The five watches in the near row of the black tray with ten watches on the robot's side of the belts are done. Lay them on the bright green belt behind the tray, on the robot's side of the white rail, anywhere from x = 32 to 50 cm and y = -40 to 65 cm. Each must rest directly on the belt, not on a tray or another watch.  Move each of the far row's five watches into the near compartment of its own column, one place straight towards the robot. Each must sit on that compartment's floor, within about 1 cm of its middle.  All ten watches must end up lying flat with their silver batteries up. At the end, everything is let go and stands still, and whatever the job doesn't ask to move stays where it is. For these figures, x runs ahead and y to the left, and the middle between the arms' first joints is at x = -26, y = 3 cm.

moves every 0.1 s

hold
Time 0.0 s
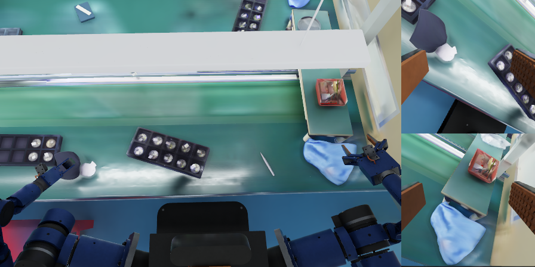C568 R633735341496560580588465531076 L386752325501582557581466548075

R500502499 L497500500499501501500
R500502499 L495498502499501503500
R500502499 L494497504499502504500
L493495506499503504500
L493494508498504505500
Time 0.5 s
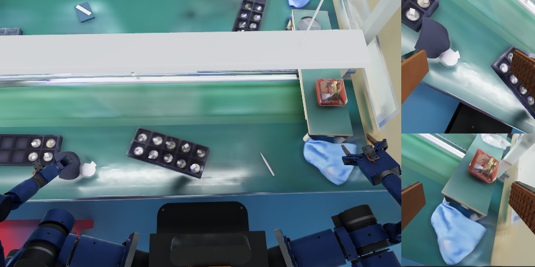C568 R633735341496561580588465531076 L383750328498583556584471546075

L494493510498505506500
L495493511498505507500
L497492514498506507500
L500491516497507507500
L504492517496508507500
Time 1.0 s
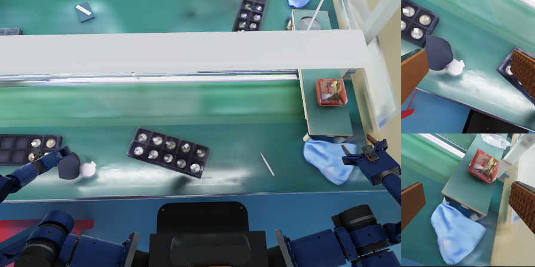C568 R633736341496561579588465531076 L382745336495584554591483537075

L509494519496509507500
L514496520496509507500
L518498521495509507500
L524502521494510506500
L530506520494511506500
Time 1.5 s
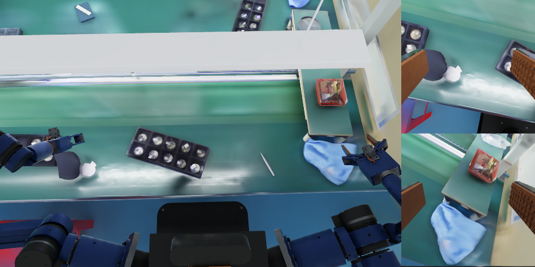C568 R633736341496561579588465531076 L393743348494588548598495520075

L534510518494511505500
L538514516493511505500
L542518513492511505500
L546523510492511503500
L548527505492510503500
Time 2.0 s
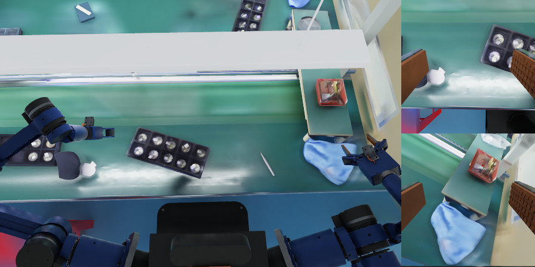C568 R633736341496561579588465531076 L416752356497593537600503500075

L549529500492510503500
L549531496492510502500
L547532492492509501500
L546533488492509501500
L543533485492508501500
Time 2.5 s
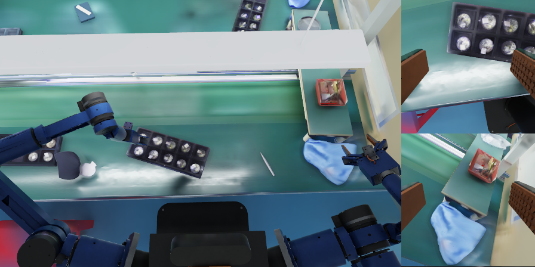C568 R633736341496561579588465531076 L442768353501597524598504483075

L540531482492507501500
L536528481493507500500
L531525482494506500500
L525521484495504500500
L520517485496504500500
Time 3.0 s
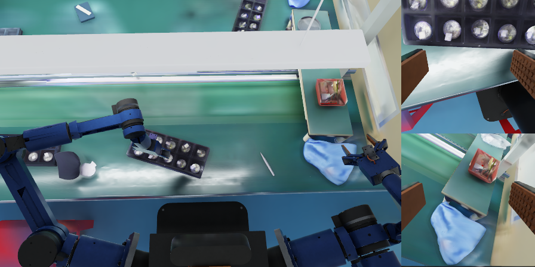C568 R633736341496561579588465531076 L460781345503599513596500472075

L513512488497503501500
L507507494
L502503498
hold
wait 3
L494505507499498499500
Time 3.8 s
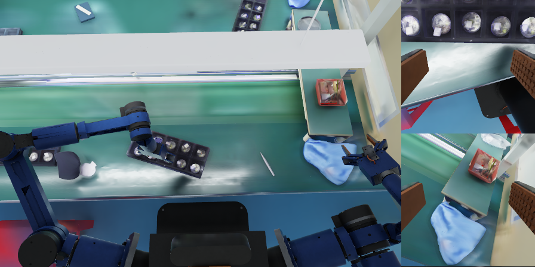C568 R633736341496561579588465531076 L463784342503599510596500471075

L479520524496494499500
L457537540494490500500
L438548543493487501500
L432548533494487503500
L449534519496491503500
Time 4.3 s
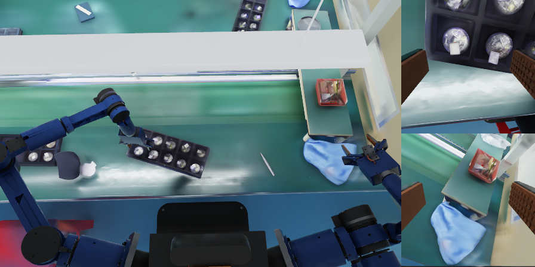C568 R633736341496561579588465531076 L437804360501600501599499489075

L479513507498497501500
L496503501
hold
hold
hold
L501503499500500500460
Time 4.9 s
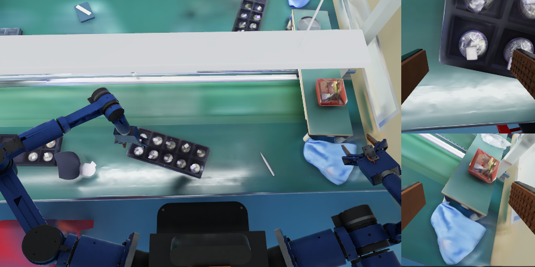C568 R633736341496561579588465531076 L434806361500600500600500490070

L502506498500500500460
L501507498500500500460
L501508498500500500479
L501508498
L501507499
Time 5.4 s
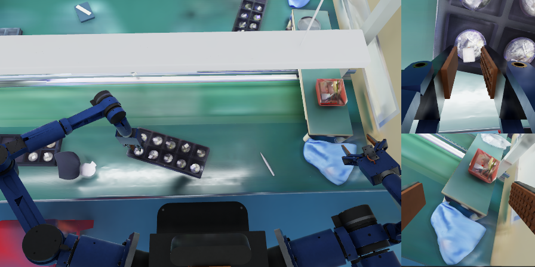C568 R633736341496561579588465531076 L434810361500600500600500490023

L501507499
L501507499
L500509499
L500511499
L500511499
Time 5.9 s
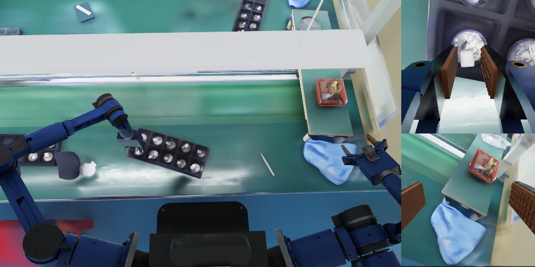C568 R633736341496561579588465531076 L435814360500600500600500490023

L500509499
L500507500
L500505500
L500502500500499500484
L500500500500499500484
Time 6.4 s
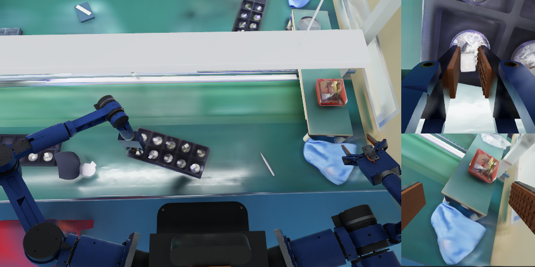C568 R633736341496561579588465531076 L435817360500600500600500491015

L499500500500500500491
L500500500500500500495
L500500500500500500495
L500500499500500500495
L499496501
L498492504
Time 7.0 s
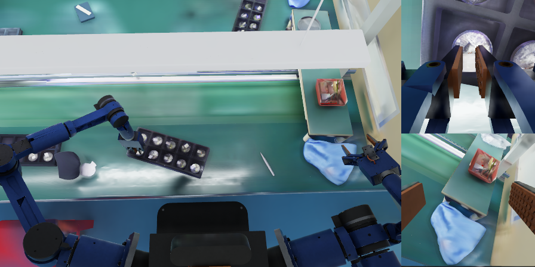C568 R633736341496561579588465531076 L435817360501600500600499491012

L498489502
L500487500
L500487500
L500487500
L500487500
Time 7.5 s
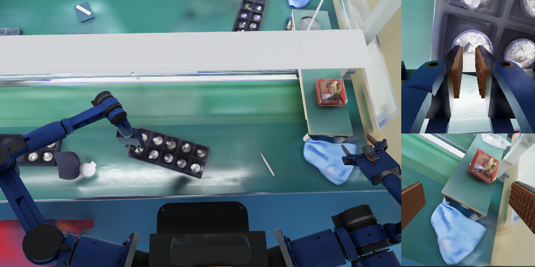C568 R633736341496561579588465531076 L435810361501600500600499491012

L500487501
L500487501
L501487500
L501493500
hold
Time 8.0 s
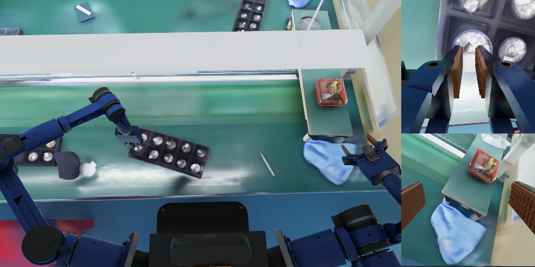C568 R633736341496561579588465531076 L435804361501600500600499491012

hold
hold
L499500501500499500490
L498501506500494500490
L497502513500488500490
L496504519500482500490
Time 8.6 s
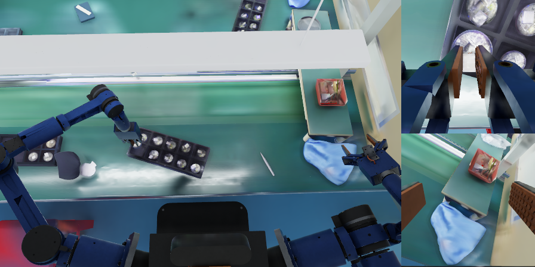C568 R633736341496561579588465531076 L434804366501600501600499505012

L494506524499477500490
L492506528499474500490
L491507531500470501490
L489508533500467501490
L487509534500465500490
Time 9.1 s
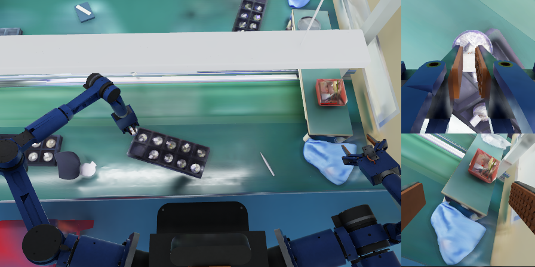C568 R633736341496561579588465531076 L428808382500600500581499559012

L484509534500463500490
L484509533499463500490
L483509531500463500490
L482509529500463500490
L481509527500465500490
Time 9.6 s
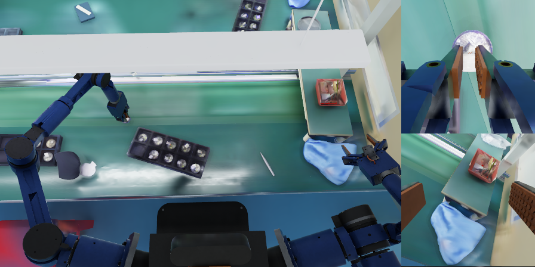C568 R633736341496561579588465531076 L418813399501600500521500598012

L482509524500467501490
L483508520500469501490
L484507517500472500490
L485505514500477500490
L488504511501482500490
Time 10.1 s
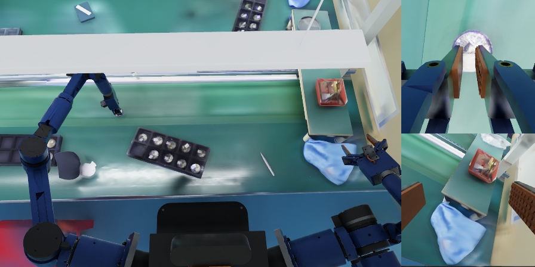C568 R633736341496561579588465531076 L409816409500600501468500595012

L491503507501487500490
L494502504500492500490
L498501502500497500490
hold
hold
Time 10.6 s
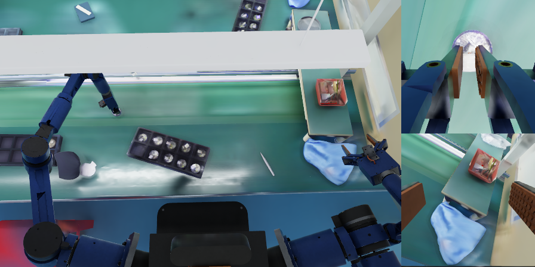C568 R633736341496561579588465531076 L407817410500600501459499591012

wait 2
L500504500
L500508500
L500507500
L500505500
L500503500500500500514
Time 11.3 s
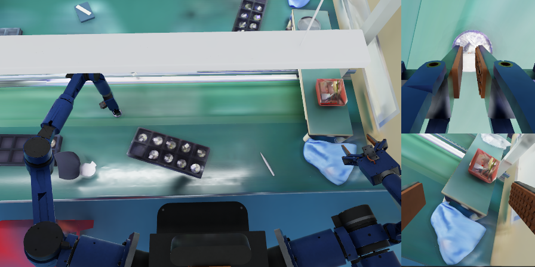C568 R633736341496561579588465531076 L407820410500600501458499591013

L501501500500500500513
L501500500500500500510
hold
hold
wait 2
L499496500
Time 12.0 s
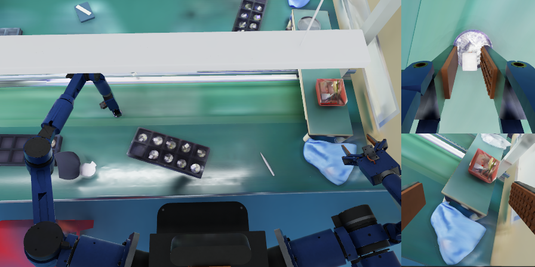C568 R633736341496561579588465531076 L407820410500600501458500591023

L499492501
L499491501
L499490501
L500490500
L500490500
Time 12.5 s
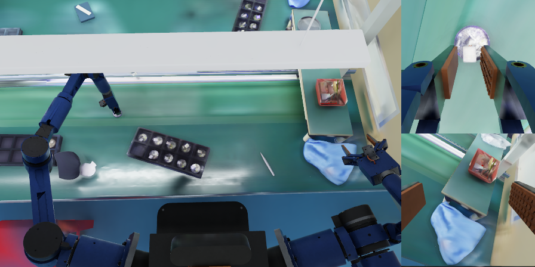C568 R633736341496561579588465531076 L408815410501600501459499591023

L500489500
L500489500
L500494501
hold
hold
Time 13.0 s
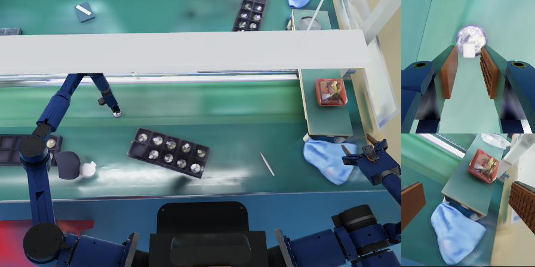C568 R633736341496561579588465531076 L408812410501600501459499591023

hold
L501500499
L504500497500498500500
L509501494499495500500
L513501491499494500500
L516500488500492501500
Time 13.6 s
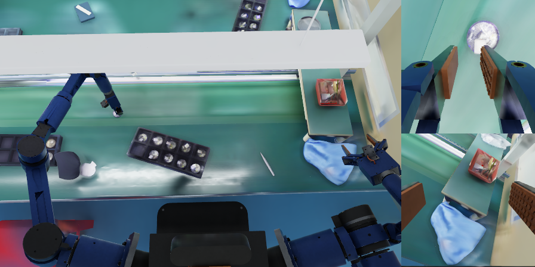C568 R633736341496561579588465531076 L412812407500600500451500587023

L519499485500491501500
L521500483500490500500
L522500480500489500500
L522499478500489500500
L523499476500489500500
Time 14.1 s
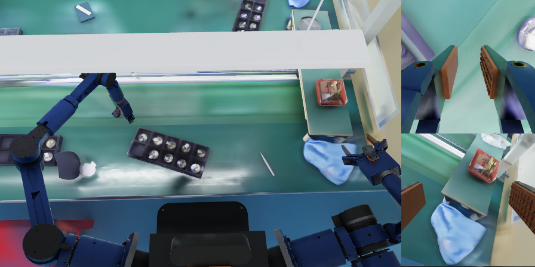C568 R633736341496561579588465531076 L424812396500600499433500574023

L522499475500488500500
L521498474500488500500
L519498474500489500500
L517498476501490500500
L515498477501491500500
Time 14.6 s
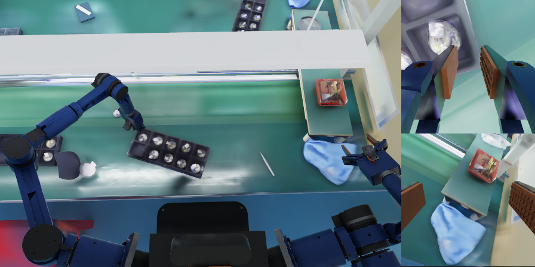C568 R633736341496561579588465531076 L435811382500600500418500557023

L512498479500493500500
L509499483500494500500
L507499488500495499500
L504499493
L501500497
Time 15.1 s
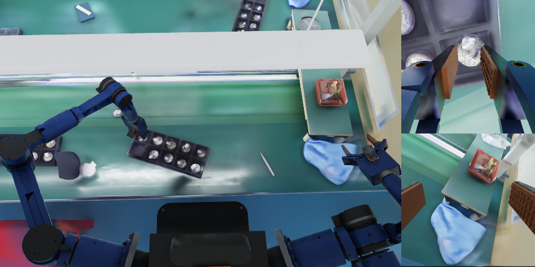C568 R633736341496561579588465531076 L438811376500600500413500550023

hold
hold
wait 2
L500505499500502500500
L500510498500504500500
L500509498
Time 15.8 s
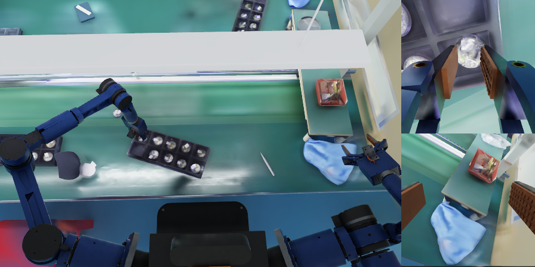C568 R633736341496561579588465531076 L438813376501600500414500552023

L500509499
L500509500
L500506500
L500505500
L500505499
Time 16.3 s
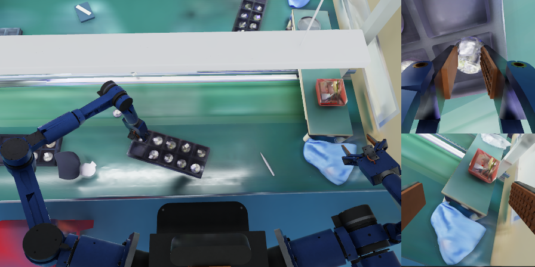C568 R633736341496561579588465531076 L438816376501600500415500552023

L500503499500501500484
L500501500500501500484
L500500500500500500491
L500500500500500500493
L500500500500500500493
L500500500500500500493
L502496500
L503492501
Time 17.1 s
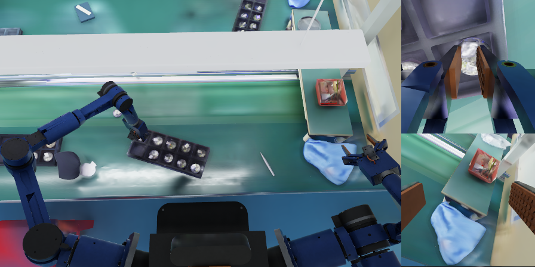C568 R633736341496561579588465531076 L438816376501600501415500553015

L501489502
L499487501
L499487501
L500487501
L500492501
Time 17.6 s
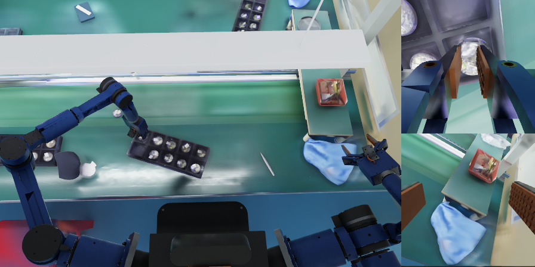C568 R633736341496561579588465531076 L439810376501600501415500553015

L500498501
hold
hold
L498500494
L496501489
L497501493
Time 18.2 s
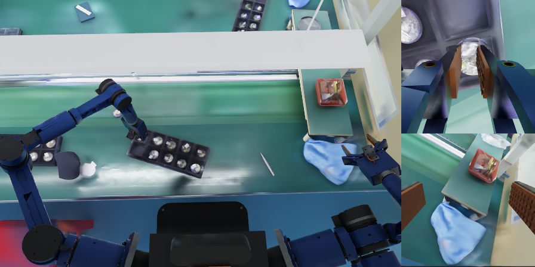C568 R633736341496561579588465531076 L438810373501600500415500553015

L497500492
L496500488
L497500493
L497500493
L496500488
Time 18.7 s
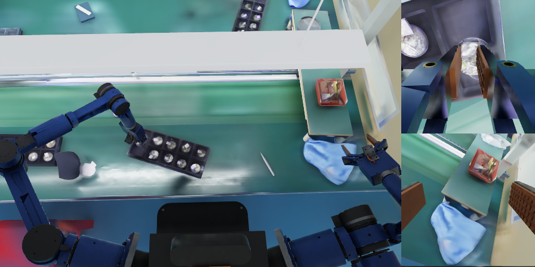C568 R633736341496561579588465531076 L437810368501600500415500553015

L497500492
L497500493
L496500489
L498500492
L498501494
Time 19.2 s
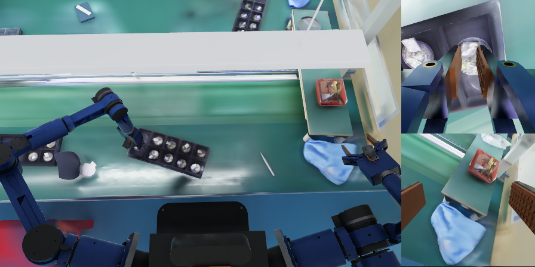C568 R633736341496561579588465531076 L435810364501600500415500553015

L497502491
L498507492
L500510495
L500506497
L499506499
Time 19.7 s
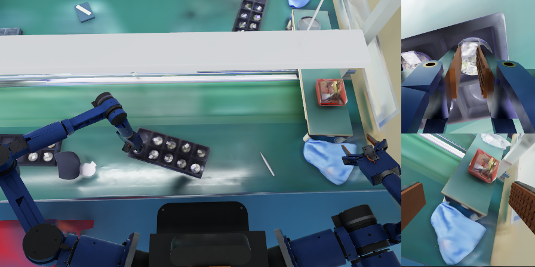C568 R633736341496561579588465531076 L434813361501600500415500553015

L499509500
L500509500
L500505500
L500504500
L500505500
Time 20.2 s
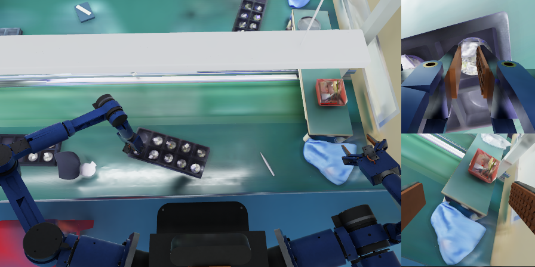C568 R633736341496561579588465531076 L434816361501600500415500553015

L500503500500500500514
L500501500500500501510
L500500500500500500507
hold
hold
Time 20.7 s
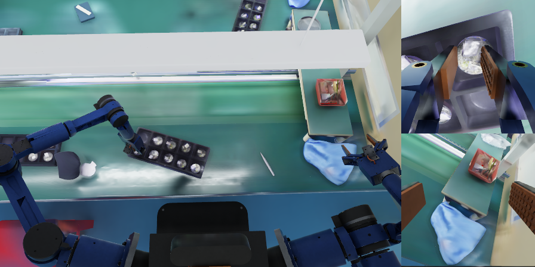C568 R633736341496561579588465531076 L435817361500600500415500553024

hold
L500496500
L499492501
L499490501
L500489501
L500489501
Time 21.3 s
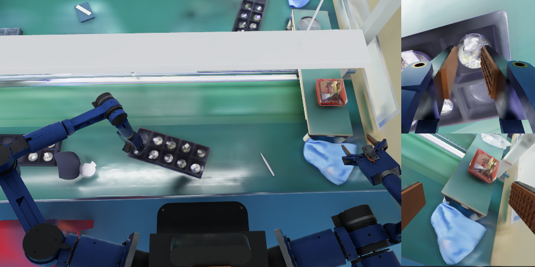C568 R633736341496561579588465531076 L435813361501600500415501553024

L500489500
L500494500
hold
hold
hold
L511500497500498500500
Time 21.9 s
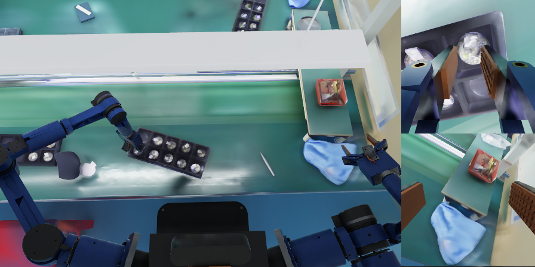C568 R633736341496561579588465531076 L435811361501600501415500552024

L532500488500494500500
L547500481500492500500
L538500483500495500500
L517500492
L503500499
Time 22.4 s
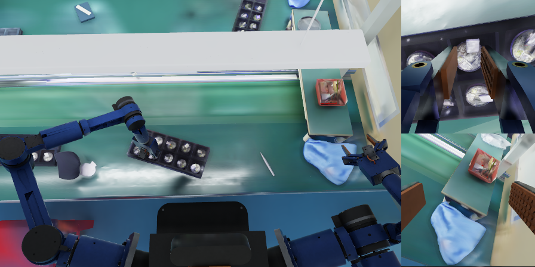C568 R633736341496561579588465531076 L451811354501600500410501544024

hold
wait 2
L498503501
L496505502
L498508501
L500511499
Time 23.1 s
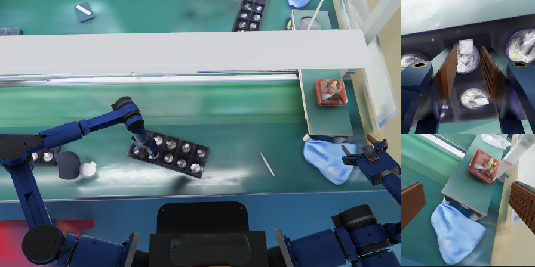C568 R633736341496561579588465531076 L449813355500600501410500544024

L500511499
L500509500
L500507499
L500505499
L500502500500500500483
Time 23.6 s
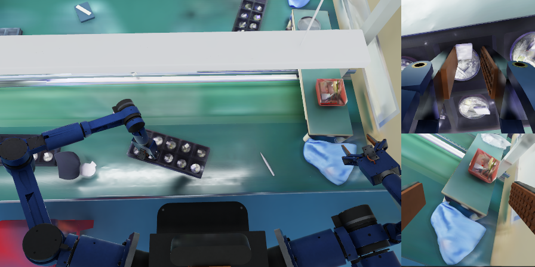C568 R633736341496561579588465531076 L449817355500600500410500544020

L500501500500500500483
L500500500500500500491
L500500500500500500495
L500500500500500500495
L500500500500500500495
L499496501
L497492502
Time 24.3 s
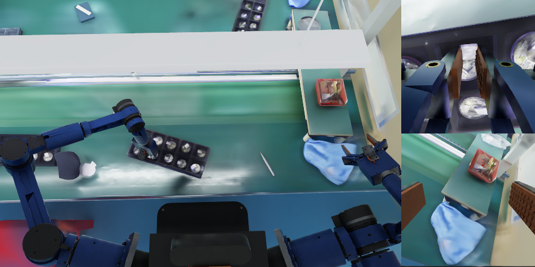C568 R633736341496561579588465531076 L449816355501600500410500544012

L498488502
L500486501
L500492500
L500492500
L500488500
